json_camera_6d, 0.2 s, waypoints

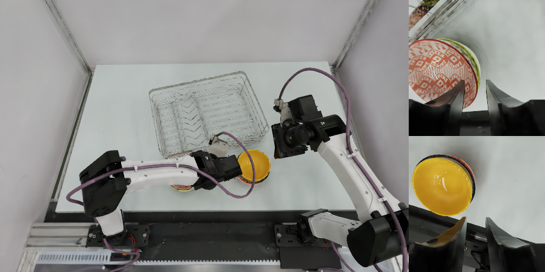R 239 55 859, -20 16 97, 96 -17 23, 26. L -17 137 925, -7 -6 100, 92 39 9, 28. Camera 945, -3 -51 -86
{"right": {"position": [0.239, 0.055, 0.859], "rotation": [-0.199, -0.973, 0.115, 0.959, -0.169, 0.228], "gripper": 0.026}, "left": {"position": [-0.017, 0.137, 0.925], "rotation": [0.396, -0.918, -0.033, 0.916, 0.392, 0.086], "gripper": 0.028}}

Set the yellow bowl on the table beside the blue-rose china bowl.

{"right": {"position": [0.229, 0.055, 0.859], "rotation": [-0.158, -0.984, 0.076, 0.971, -0.141, 0.190], "gripper": 0.026}, "left": {"position": [-0.017, 0.139, 0.928], "rotation": [0.395, -0.918, -0.027, 0.916, 0.392, 0.083], "gripper": 0.028}}
